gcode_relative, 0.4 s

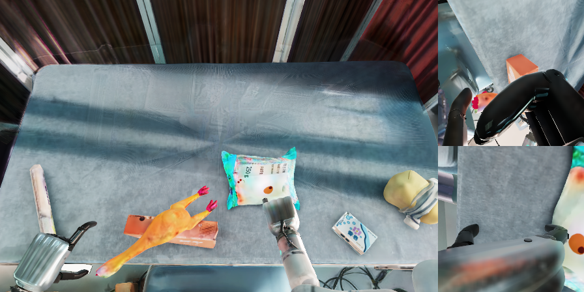R 373 -180 21, -6 -2 -100, 98 19 -6, 105, tips -1 69 139, -7 160 142, -16 79 91, -33 80 77, -49 79 65. L 301 295 151, 31 -52 -80, 86 -20 47, 104, tips -9 66 144, -5 158 149, 11 78 90, 26 80 78, 42 87 67. Camera 188 -36 863, 47 1 -88, -3 -100 -3

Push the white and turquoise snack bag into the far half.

T1 G91 G1 X55.9 Y10.4 Z-2.3 A0.4 B-1.1 C-1.0 S105.0
